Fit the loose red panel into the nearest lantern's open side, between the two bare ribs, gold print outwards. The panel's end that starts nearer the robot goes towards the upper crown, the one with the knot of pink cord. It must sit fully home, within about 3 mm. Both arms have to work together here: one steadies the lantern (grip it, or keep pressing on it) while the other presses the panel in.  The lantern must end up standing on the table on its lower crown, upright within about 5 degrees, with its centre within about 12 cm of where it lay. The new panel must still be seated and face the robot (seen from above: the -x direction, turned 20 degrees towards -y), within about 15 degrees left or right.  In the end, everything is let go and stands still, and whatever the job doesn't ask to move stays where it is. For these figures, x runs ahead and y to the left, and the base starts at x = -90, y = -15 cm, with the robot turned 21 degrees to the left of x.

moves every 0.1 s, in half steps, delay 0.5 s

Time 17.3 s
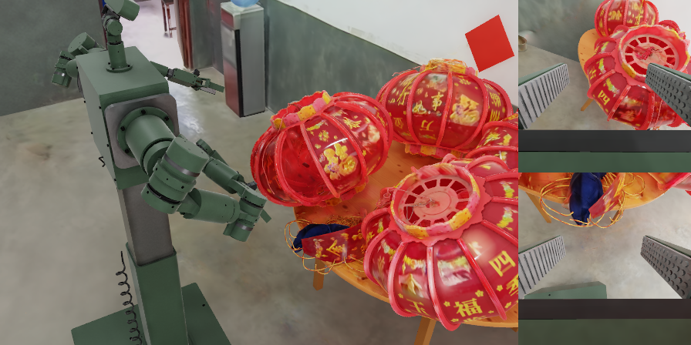C534 R513767578556583502538477410086e502700513 L468711715587544521542454422086e317673708 E500534

B515489503
B515489503
B516490503
B516490503
B516489503
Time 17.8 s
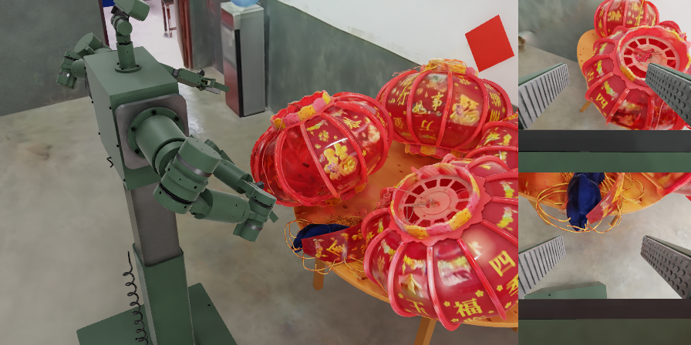C534 R519767578556583502538477411086e509700513 L474711715587544522543454422086e322673706 E500534

B516489503
B516489503
B516489503
B516489503
B516489503
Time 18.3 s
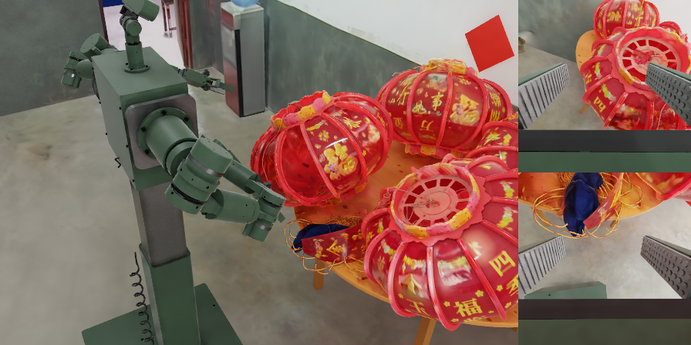C534 R524767578556583502539477411086e515700513 L479711715587544522543454423086e327673705 E500534

B516489502
B516489502
B516489503
B516489503
B516489503
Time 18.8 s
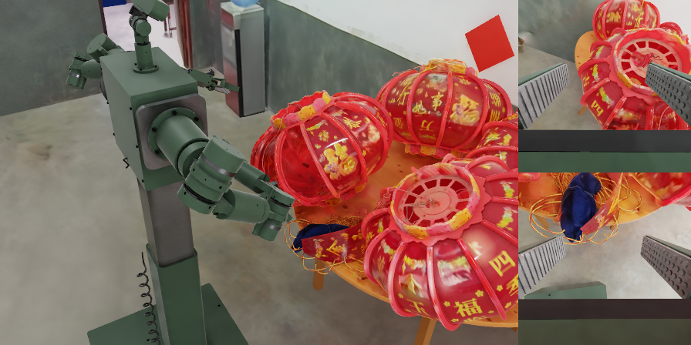C534 R530767579555583503540477411086e521700513 L484711715587544523544454423086e332673704 E500534

B516489503
B516489503
B516489503
B516490503
B516490502
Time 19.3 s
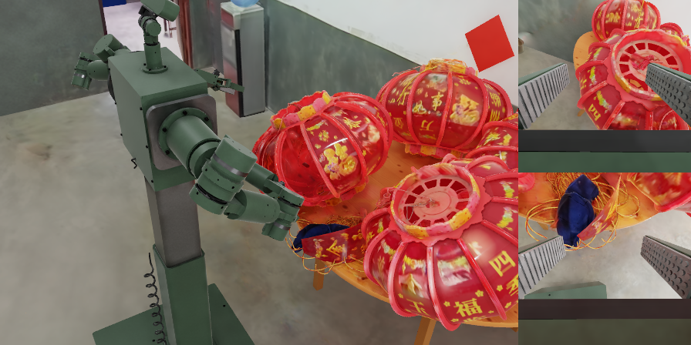C534 R536767579555583503540477411086e527700513 L488711715587544523544454423086e337673704 E500534

B516489502
B516489503
B516489503
B516489503
B515489503
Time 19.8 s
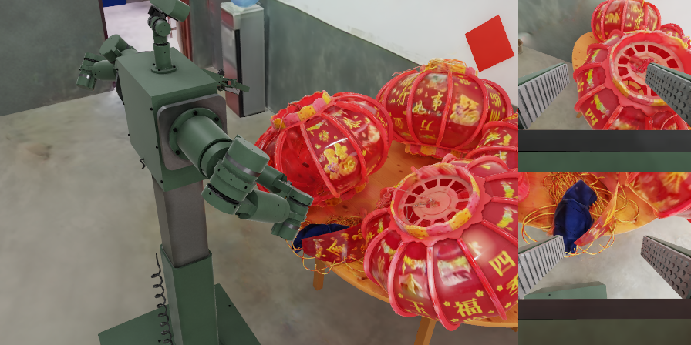C534 R542767579555583503541477412086e533700513 L493711715586544524545454423086e342673703 E500534

B515489503
B515489503
B516489503
B516489503
B516489503
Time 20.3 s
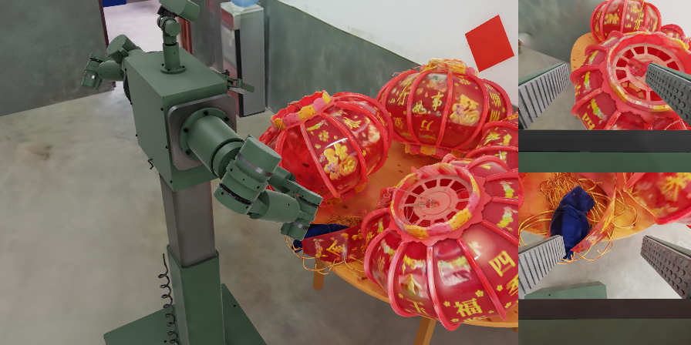C534 R548767580555583504541477412086e540700514 L499711715586544524545454424086e348673702 E500534

B516489503
B516489502
B516489503
B516489503
B512492502
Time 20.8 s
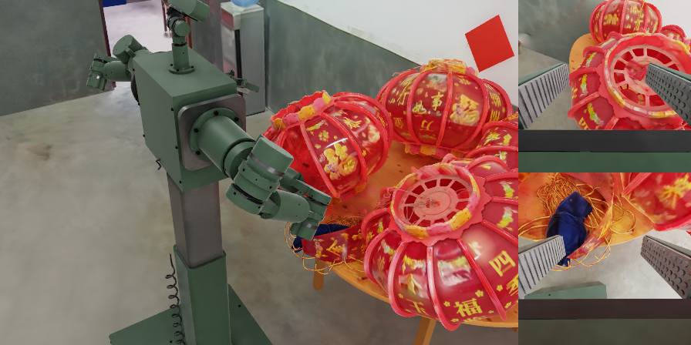C534 R554767580555583504542477412086e547700514 L504711715586544525546454424086e353673701 E500534

B508495501
hold
hold
hold
hold
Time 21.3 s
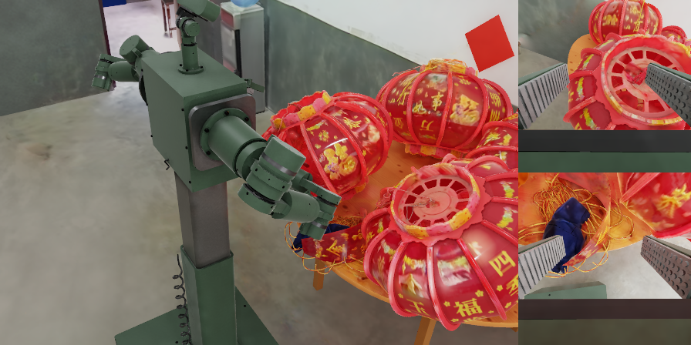C534 R560767580555583504542477412086e552700514 L509711715586544525546454424086e357673700 E500534

R511502504500500500481 L508508502500500500491
R523504509499500502481 L516518505501500498491
R525504508499500502487 L519518504502500497493
R525502508 L519516504
R517502506499502502505 L512508503e512492514
R517502506499502502485 L512510503503502499493e511492513
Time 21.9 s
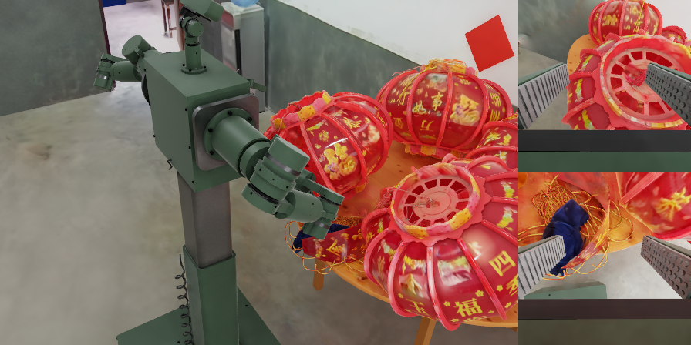C534 R561768581555583505542477413082e554699514 L510712715586544526546454425084e359674701 E500534

R523504509499500502484 L515520502503502499493
R525506508499500502488 L519518504501502498494
R525504508 L519516504
R516502505 L512508503501500498500
R514504504499502502491 L512508503502500497493
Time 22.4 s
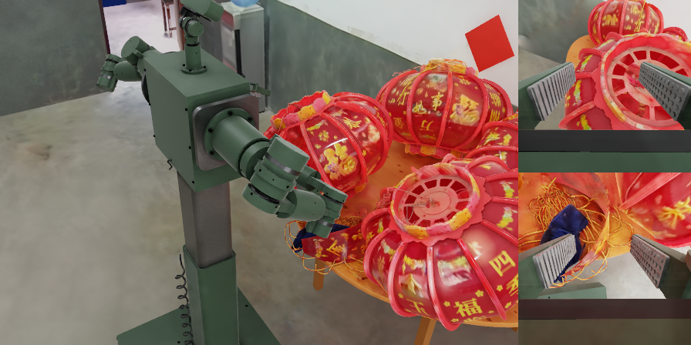C534 R567769583554584504542477412063e556698514 L514716716587543526545454423074e363676703 E500534

R519508507499502502491e493504500 L516516505502500497493
R521510508499500502493e494506499 L519518504501500498494e517514506
R517512506 L519516504501502498500e516510508
R512506503 L512508503
R511506502 L510508503501500498492
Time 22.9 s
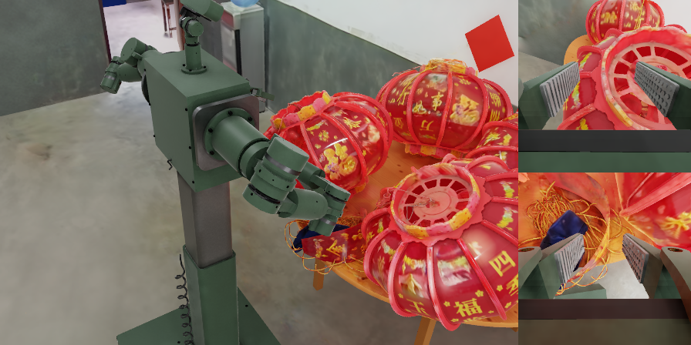C534 R574771585553585503542477412042e557697514 L519721717588541525544454422062e367680704 E500534

R512508503 L512512503501500498492
R513508501 L512512503501500498494
R511508502 L512510503
R511508502 L511508502
R509506501 L511506502503502499500
